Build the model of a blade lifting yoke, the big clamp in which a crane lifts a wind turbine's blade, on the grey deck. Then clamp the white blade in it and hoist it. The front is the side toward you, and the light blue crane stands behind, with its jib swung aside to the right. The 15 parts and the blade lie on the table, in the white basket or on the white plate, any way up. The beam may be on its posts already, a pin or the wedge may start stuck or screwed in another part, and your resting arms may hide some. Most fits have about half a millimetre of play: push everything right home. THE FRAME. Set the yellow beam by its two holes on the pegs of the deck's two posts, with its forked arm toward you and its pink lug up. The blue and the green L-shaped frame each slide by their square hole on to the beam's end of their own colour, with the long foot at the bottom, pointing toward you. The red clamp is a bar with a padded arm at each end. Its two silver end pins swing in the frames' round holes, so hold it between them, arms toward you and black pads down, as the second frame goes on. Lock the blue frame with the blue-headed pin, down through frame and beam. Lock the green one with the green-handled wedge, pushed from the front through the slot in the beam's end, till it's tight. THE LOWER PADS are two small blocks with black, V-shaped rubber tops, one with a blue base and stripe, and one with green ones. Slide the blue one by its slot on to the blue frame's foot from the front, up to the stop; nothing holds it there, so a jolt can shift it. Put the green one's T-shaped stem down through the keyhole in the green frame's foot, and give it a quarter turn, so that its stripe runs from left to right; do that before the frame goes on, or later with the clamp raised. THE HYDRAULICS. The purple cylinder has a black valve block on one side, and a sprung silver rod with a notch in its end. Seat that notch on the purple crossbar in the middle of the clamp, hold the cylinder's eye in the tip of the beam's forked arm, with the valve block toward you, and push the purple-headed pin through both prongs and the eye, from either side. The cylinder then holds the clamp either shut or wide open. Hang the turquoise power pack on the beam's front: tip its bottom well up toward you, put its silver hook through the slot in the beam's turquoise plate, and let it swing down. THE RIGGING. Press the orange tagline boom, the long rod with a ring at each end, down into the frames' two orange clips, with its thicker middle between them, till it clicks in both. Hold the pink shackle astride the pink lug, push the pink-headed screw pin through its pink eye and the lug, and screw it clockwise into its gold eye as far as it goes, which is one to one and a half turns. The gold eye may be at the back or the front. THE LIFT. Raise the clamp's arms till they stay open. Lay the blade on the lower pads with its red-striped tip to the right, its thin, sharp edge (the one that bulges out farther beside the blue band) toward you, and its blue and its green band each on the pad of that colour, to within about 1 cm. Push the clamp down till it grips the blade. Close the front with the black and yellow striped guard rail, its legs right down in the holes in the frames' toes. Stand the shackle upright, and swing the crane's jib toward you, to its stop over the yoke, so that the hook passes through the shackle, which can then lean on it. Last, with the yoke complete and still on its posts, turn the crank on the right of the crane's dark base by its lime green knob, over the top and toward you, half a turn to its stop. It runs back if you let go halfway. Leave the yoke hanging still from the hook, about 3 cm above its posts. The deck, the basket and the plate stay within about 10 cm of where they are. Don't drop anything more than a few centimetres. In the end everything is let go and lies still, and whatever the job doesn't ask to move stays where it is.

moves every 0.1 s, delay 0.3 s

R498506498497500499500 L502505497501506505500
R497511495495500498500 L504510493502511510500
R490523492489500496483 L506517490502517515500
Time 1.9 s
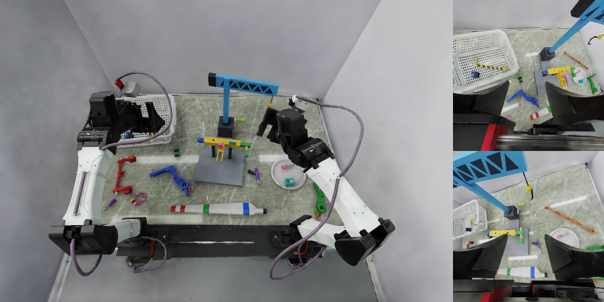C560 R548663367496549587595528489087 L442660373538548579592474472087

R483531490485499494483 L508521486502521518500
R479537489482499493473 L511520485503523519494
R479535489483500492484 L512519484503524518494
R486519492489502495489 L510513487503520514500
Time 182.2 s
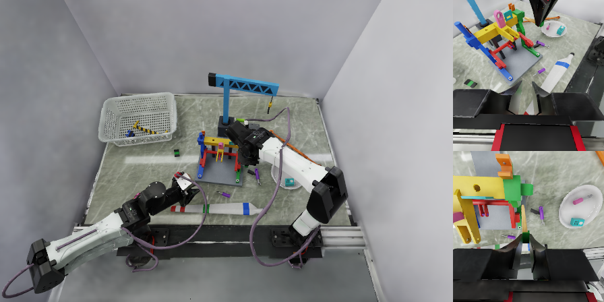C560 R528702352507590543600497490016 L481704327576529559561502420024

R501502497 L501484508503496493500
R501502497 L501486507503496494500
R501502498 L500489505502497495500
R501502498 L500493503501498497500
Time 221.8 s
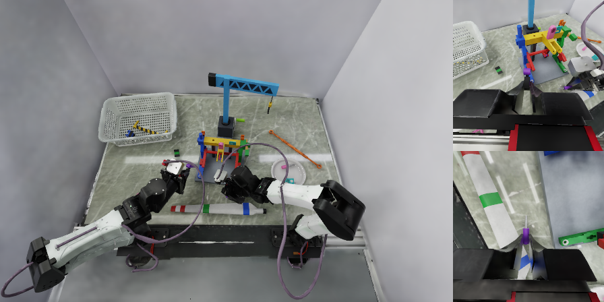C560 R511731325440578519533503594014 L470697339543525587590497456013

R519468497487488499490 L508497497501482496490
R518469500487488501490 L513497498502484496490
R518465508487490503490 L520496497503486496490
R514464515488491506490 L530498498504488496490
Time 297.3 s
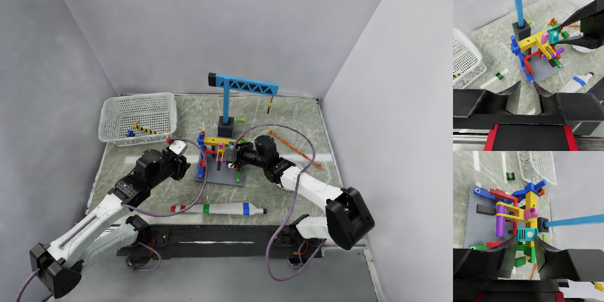C560 R512697365422540548508430571037 L470689346555541573580499440029

R500502500505499499490
R500502500504499499490
R500502500504499499490
R500502500504499499490
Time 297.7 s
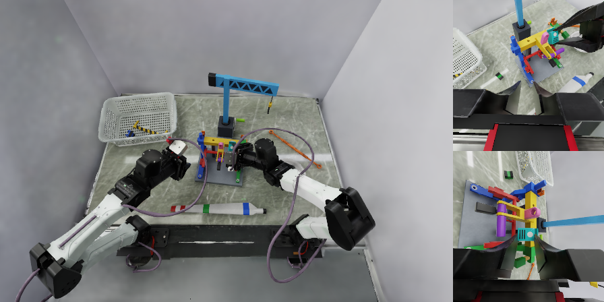C560 R512697365422538550507426567037 L470689346555541573580499440029

R500502500504499499490
R500502500504499499490
R501500501507500500490
R501497502510501500490
R502497502514501500490
R503496501517501500490
R502496501519501500490
R502496501519501499490
R502496502518500499490
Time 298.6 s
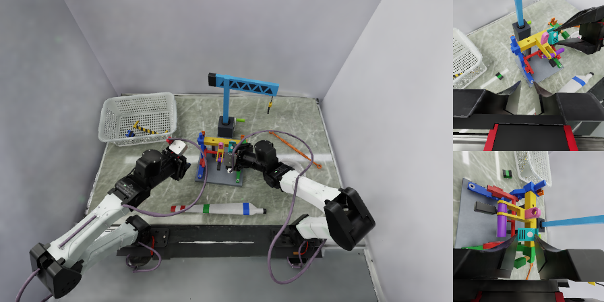C560 R512697365422535552507423563037 L470689346555541573580499440029

R502496502518500499490
R502497501518500499490
R502496501518501499490
R502497501517501499490
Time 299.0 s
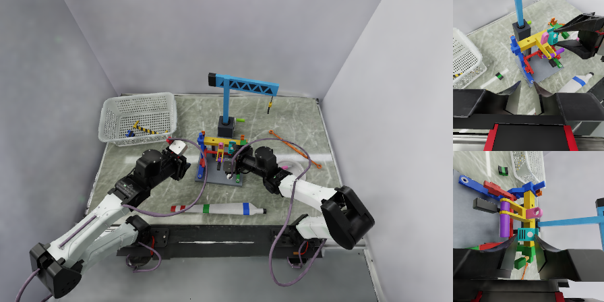C560 R512698365423529556506415553037 L470689346555541573580499440029

R502497500516500499490
R502498499516500499490
R502498498515500499490
R502499498515500499490
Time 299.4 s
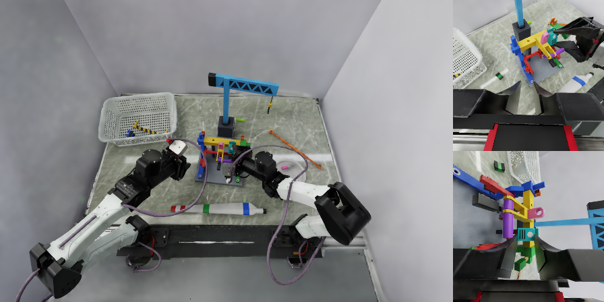C560 R512699365423523560505409542037 L470689346555541573580499440029

R502500498514499499490
R503500497514499499490
R503501497513499498490
R503502497512500498490
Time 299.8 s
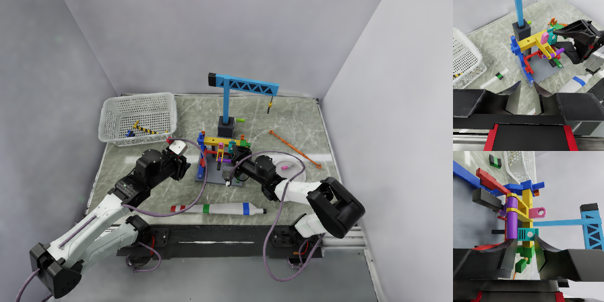C560 R512700366424517562505405532037 L470689346555541573580499440029

R503503497511500498490
R503504497509500498490
R503504497506500497490
R503504497504500497490
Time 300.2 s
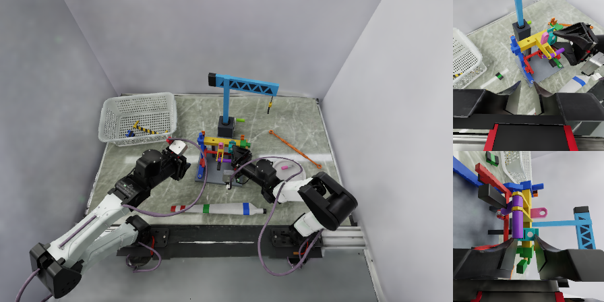C560 R512701366423511563504403522037 L470689346555541573580499440029

R503504497502500497490
R503504497502500498490
R503504497
R503504497
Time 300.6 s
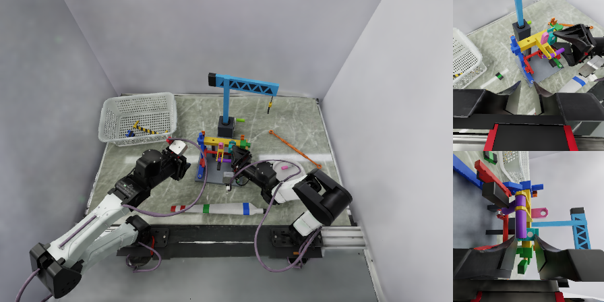C560 R512701366423509563504402518037 L470689346555541573580499440029

R503504497
R502504497
R503504497
R502503497501500498514
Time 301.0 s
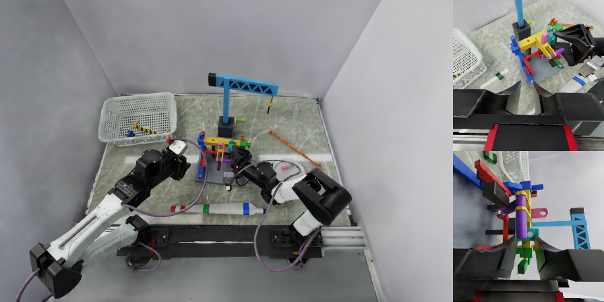C560 R512701366423508564504402517037 L470689346555541573580499440029

R502503498501500498512
R502503498501500498512
R501504497
R501504497
R501504497
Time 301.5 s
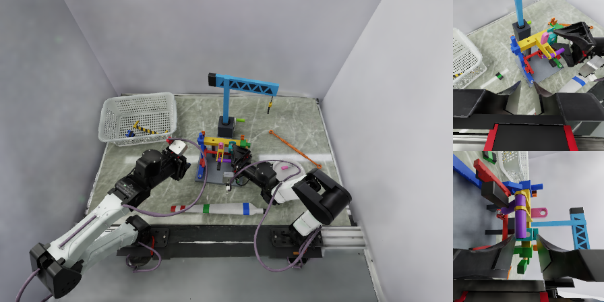C560 R512701366423508564504402517048 L470689346555541573580499440029

R501504497
R501504497
R502504497
R502504498
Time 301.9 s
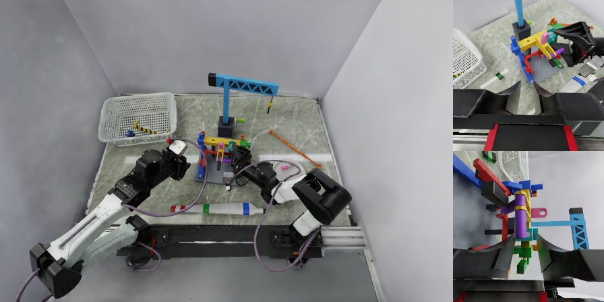C560 R512701366423508564503401516048 L470689346555541573580499440029

R502504498
R501503498
R501503499
R501502499
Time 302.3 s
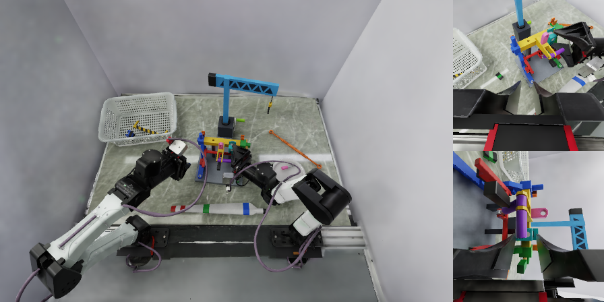C560 R512701366423508564502401516048 L470689346555541573580499440029

hold
hold
hold
hold
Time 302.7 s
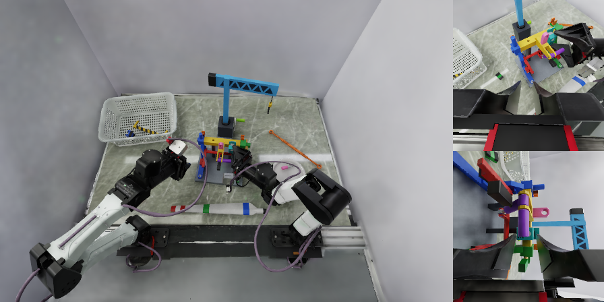C560 R512702365423509564502401516048 L470689346555541573580499440029

R503500497 L500499502501498499500
R507501494 L500499505503495499500
R516503487499499500500 L501501508505490497500
R523501481499500501500 L502503510507486496500
R523501482496500501500 L504510510509482493500
R520501488494501501500 L505511511511479492500
R516500495492502502500 L507514511511477490500
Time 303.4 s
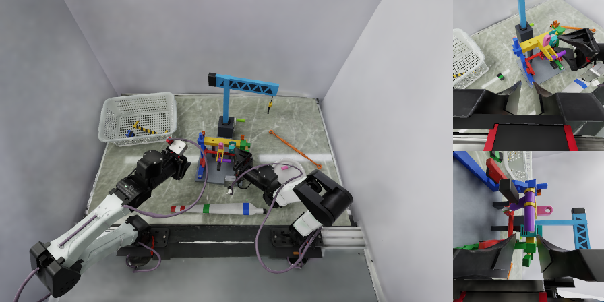C560 R515704362424511564501401517049 L471689347552539576582500443029

R515506495489502501500 L508515511511476490500
R515511495487502501500 L507515511511477490500
R514513495487501501500 L506515509510479490500
R514513496487501501500 L505513508510481491500
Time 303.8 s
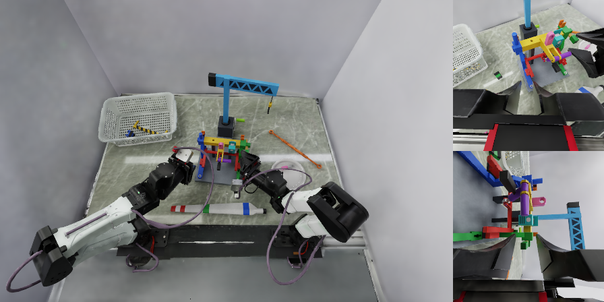C560 R521700359425509565503402517049 L475696347543533584589502454029

R514514496487501501500 L504509506509483491500
R514513495487501501500 L504507505509484491500
R514512495487501501500 L503508504508485492500
R514513495487501501500 L502508504507486493500
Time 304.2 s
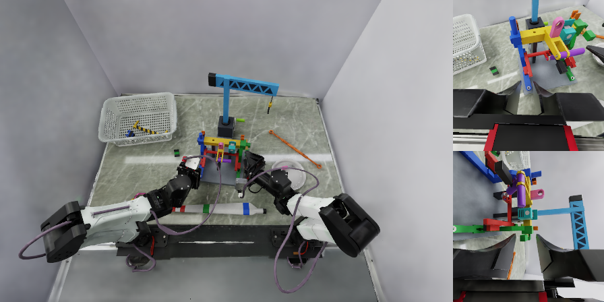C560 R526700358426511567506403523049 L479707348530528591595503468029

R514515495486501501500 L501508503506487494500
R514517494485500501500 L500505503505489494500
R514518494484500501500 L499504502505491495500
R517519492482499502500 L498502501504493496500
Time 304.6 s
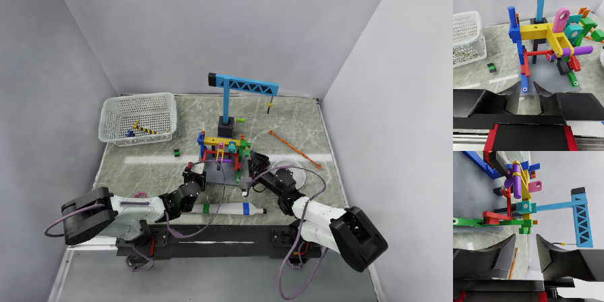C560 R530699357428513568508404527049 L481712348521522595598502478029

R518520491480499502500 L498502500503494497500
R526518491477500504495 L498501500502495498500
R532516491474500506495 L497500500501496499500
R537512496474501508494 L497500500
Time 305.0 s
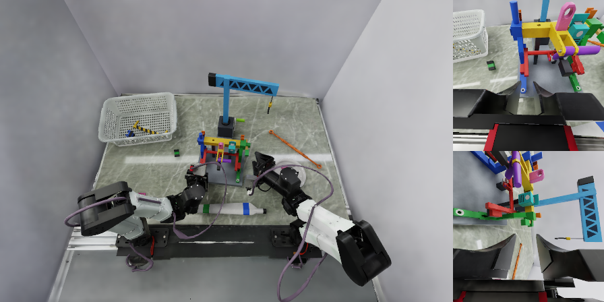C560 R536700357430518569510407535049 L482714349515518597599501484029

R536507499475501509500 L498499499
R526507498477499509500 L498499499
R524508499478499509500 L498499499
R525509502479500509500
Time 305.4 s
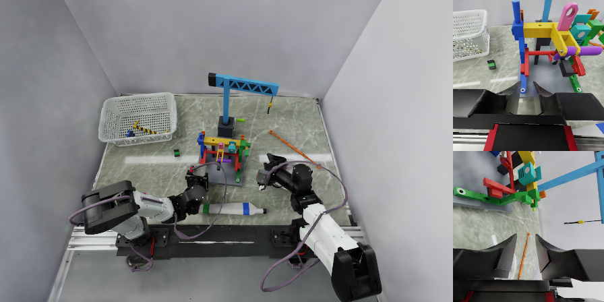C560 R549703357435527571518414549043 L482715349513517598599500487029

R527509505480502508500
R529508508481503508500
R529508509482503508500
R526505509484503507500
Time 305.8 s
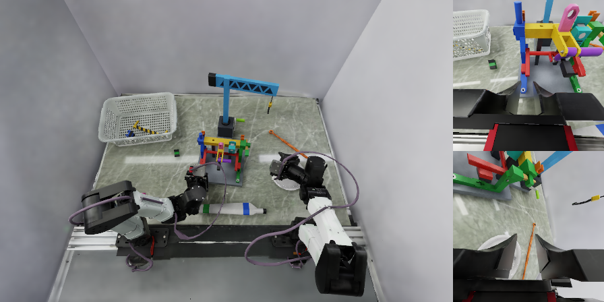C560 R561705360438535570528426561043 L482715349512517598599499488029

R526508511483503508495
R526510512481504509495
R522510511483504509500
R522512513482505509500
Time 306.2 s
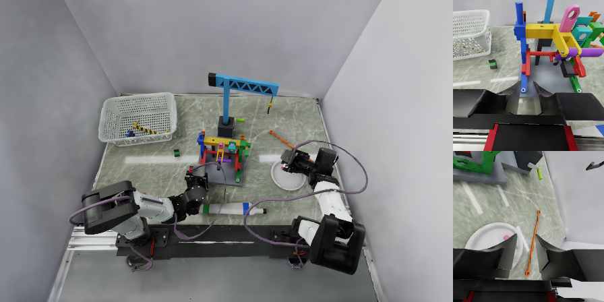C560 R573709365442544569537439570042 L482714349511517598599499489029

R522513514481505510500
R518510513484505509500
R520513515482506509500
R519516515479508510500
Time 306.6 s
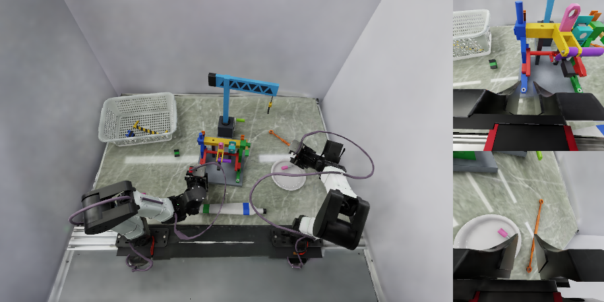C560 R581713371444552565545453576039 L482715349511517598599500488029

R516512512482507508500
R516515511481509509500
R512515506481509509500
R512512509482508509500
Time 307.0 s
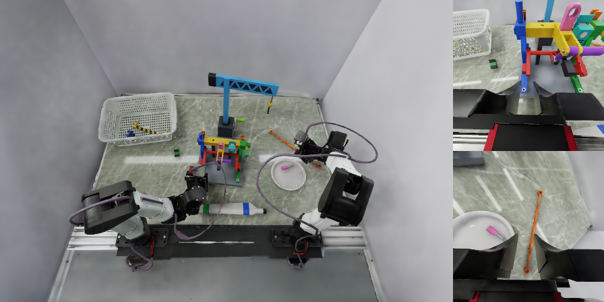C560 R588717378444557560550466579039 L481715349511517598599500488029

R510513509483508508500
R507512505484507508500
R505509503485506508500
R503507501487505507500
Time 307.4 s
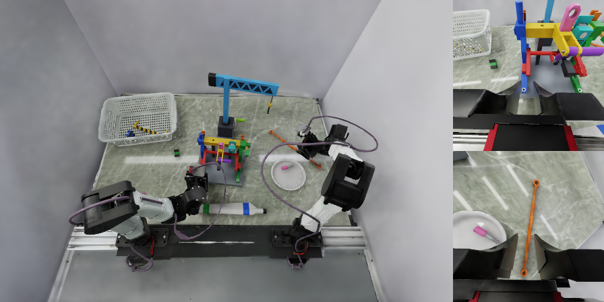C560 R592722384446563556556478580039 L481715349511517598599500488029

R501505500488505507500
R500505499489505506500
R500505500489504506500
R499504499490503506500
